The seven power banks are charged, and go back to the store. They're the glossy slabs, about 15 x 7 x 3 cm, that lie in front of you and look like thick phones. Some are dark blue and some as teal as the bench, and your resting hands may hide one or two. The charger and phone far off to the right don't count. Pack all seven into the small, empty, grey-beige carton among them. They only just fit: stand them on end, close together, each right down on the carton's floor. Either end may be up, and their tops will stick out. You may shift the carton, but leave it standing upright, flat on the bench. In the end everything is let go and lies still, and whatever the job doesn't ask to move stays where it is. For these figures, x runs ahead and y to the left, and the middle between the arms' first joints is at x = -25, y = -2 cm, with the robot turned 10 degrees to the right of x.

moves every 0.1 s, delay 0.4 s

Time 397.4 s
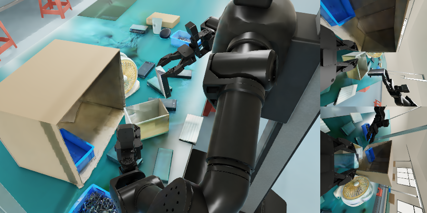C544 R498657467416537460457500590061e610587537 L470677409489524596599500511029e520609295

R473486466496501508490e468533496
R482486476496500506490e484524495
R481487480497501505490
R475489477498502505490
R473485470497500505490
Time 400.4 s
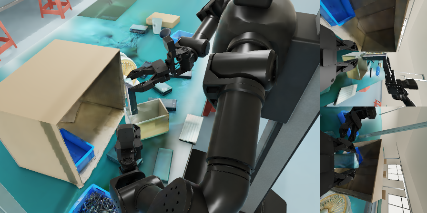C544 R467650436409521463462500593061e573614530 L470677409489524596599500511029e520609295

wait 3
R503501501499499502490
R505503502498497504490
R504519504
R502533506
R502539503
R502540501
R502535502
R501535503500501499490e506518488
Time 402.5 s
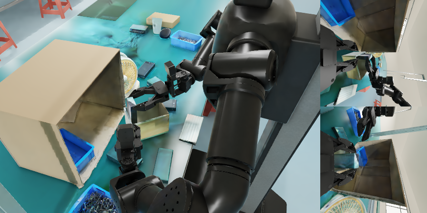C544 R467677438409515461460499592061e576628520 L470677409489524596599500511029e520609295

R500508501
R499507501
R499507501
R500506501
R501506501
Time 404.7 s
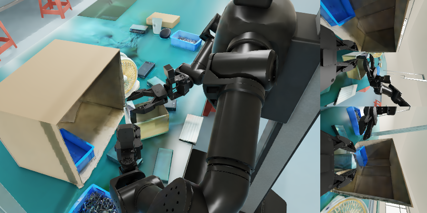C544 R466680438409513460460500592069e575631517 L470677409489524596599500511029e520609295

R503495501
R504487502
R508474504
R511466507
R508476505501496497511
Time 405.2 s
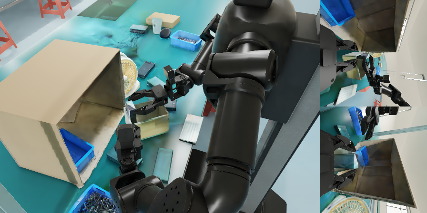C544 R467682438409514460460500592071e576630518 L470677409489524596599500511029e520609295

R503492504503492494511
R502498507505488492509
R503500509507486491500
R502499513508486491500e503476514
R503500513507486491500e502479511
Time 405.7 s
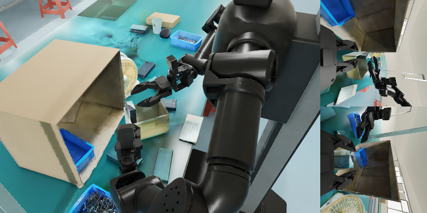C544 R471673440412518457456501590076e579622525 L470677409489524596599500511029e520609295

R502499516508487493500
R503501516509487493500
R503502516509486493500
R502503516510486493500
R501505518511487494500
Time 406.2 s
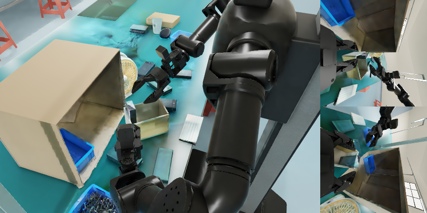C544 R475676444431540440434501575082e579611532 L470677409489524596599500511029e520609295

R502505515510486495500
R504508516510486495500
R504509517511487495500
R505510518512486495500
R506509518512486496500
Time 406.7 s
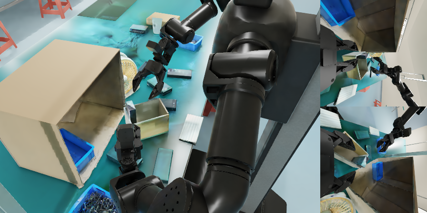C544 R479679451456559433417501556082e574603535 L470677409489524596599500511029e520609295

R507510520512486497500e489497497
R509511521512486497500e490499497
R509511523512487497500
R511512524512486498500
R512512527512486499500
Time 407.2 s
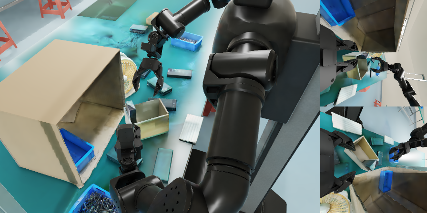C544 R483685460479576439405500532082e566598534 L470677409489524596599500511029e520609295

R514512528513486499500
R515512529513486500500
R516512529512486500500
R511507519507492500500e505501502
R510506520507492501500e508502503
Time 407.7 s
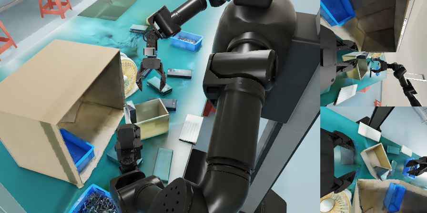C544 R490692472497589454400500507082e563596534 L470677409489524596599500511029e520609295

R514509526509488502500
R513508521507492501500
R513507522507492501500
R515508527510488502500
R512507521507492501500
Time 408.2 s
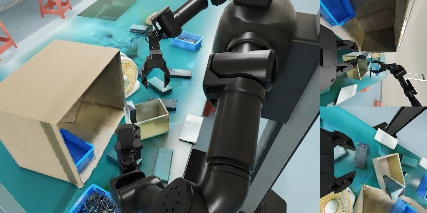C544 R496697485504596472401499485082e564595534 L470677409489524596599500511029e520609295

R511506517507491502500
R510507520509488503500
R511506515506492502500
R508505512507492503500e509502502
R506505512508490504500
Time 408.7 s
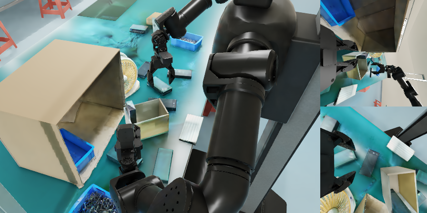C544 R503701496504599486405500469082e568594536 L470677409489524596599500511029e520609295

R508505508506491502500
R507505508506491503500
R505505507507490504500
R504504504506491504500
R502502502503495502500
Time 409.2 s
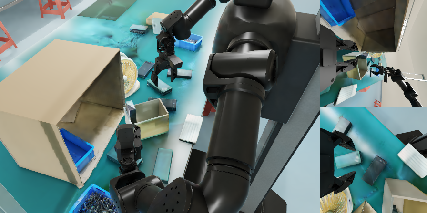C544 R506704503499600501412500452082e572593537 L470677409489524596599500511029e520609295

R502502503503496502500
R501503504504494504500
R504504503504494504500
R505504504505494503500
R503503502503496502500
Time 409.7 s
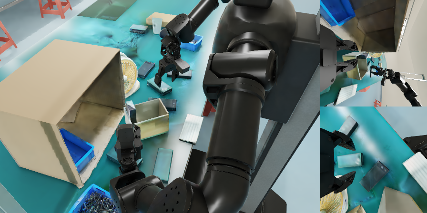C544 R508706506493599510420500441082e574594538 L470677409489524596599500511029e520609295

R502502501
hold
hold
hold
hold
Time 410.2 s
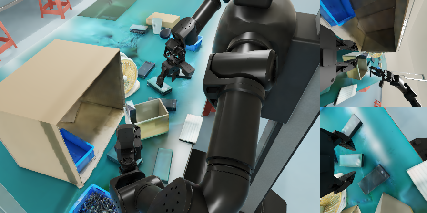C544 R509708507486598515425500433082e575594538 L470677409489524596599500511029e520609295

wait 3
R500509499
R500518499
R501521498
R501519499
R500515499
R500512498
R499508499
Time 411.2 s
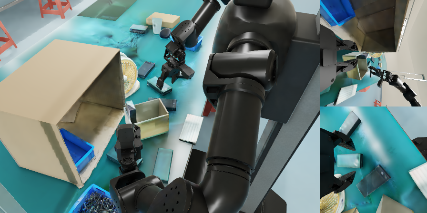C544 R509712507486598515425499434082e574596537 L470677409489524596599500511029e520609295

R500506499
R499504499
R499502498
R499501498500501500464
R499500499500501500464
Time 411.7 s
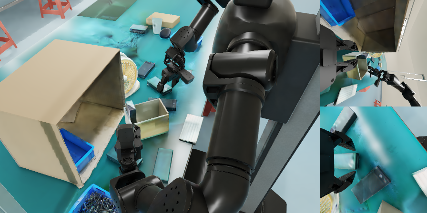C544 R509719507486598515425500434082e572599536 L470677409489524596599500511029e520609295

R499500498500500500471
R499499499500500500481
R499499499500500500481
R499500499500500500481
R499493498496500496490
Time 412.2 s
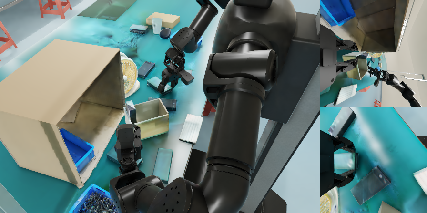C544 R509720507486598515425500434066e571599535 L470677409489524596599500511029e520609295

R498487498492501492490
R493481499489505491490
R490479500488507491490
R487479498488509492490
R485480497489511493490
R485481496489512493490
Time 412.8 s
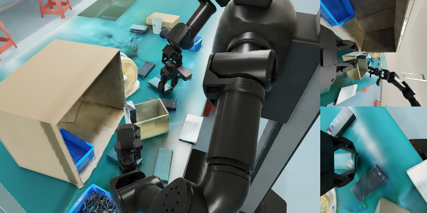C544 R510717505495600507424501435066e570597536 L470677409489524596599500511029e520609295

R487482496488512493490e494505497
R488483497487511494490e496506497
R490484497486511494490
R491485498487512494490
R491486499487512495490
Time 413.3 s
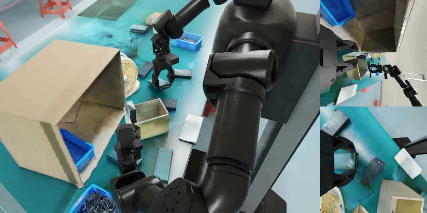C544 R506707502511598483413501450066e565595535 L470677409489524596599500511029e520609295

R493487500487512496490
R493488501487513496490
R493489502486513497490
R493490503487513498490
R495492504488514499490
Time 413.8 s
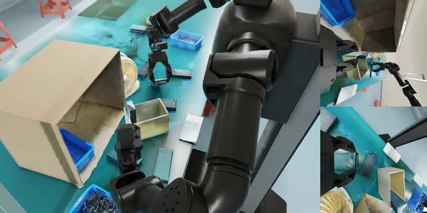C544 R502699500515588456405500469066e563598533 L470677409489524596599500511029e520609295

R495491504487514499490
R497492507488515499490
R497493508489516500490
R499492507489516502490
R500491508489516502490
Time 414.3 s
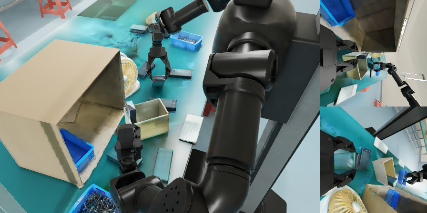C544 R499694500505574433400500493066e565602533 L470677409489524596599500511029e520609295

R499486502489515502490e527503505
R497481496489515503490e530498507
R491472481489516504490
R488468471490516504490
R485463459490514505490
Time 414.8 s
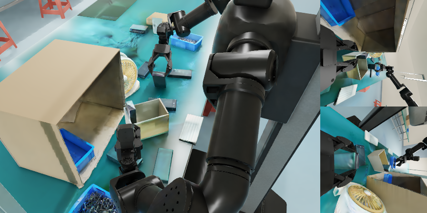C544 R498690503486560421402501518066e572605534 L470677409489524596599500511029e520609295

R484463456491514505490
R485461454491514506490
R487460454491515507490
R488460455492516506490
R489461454493516505490
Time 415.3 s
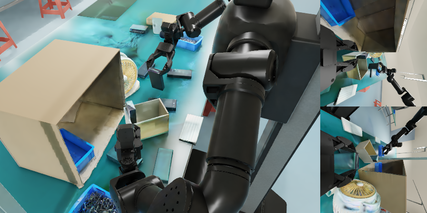C544 R491676491456543421413500549066e588600537 L470677409489524596599500511029e520609295

R490460453494515505490e512501499
R492460452495515505490e506506498
R492466458496514504490
R493474461497511503490
R493478466498510503490
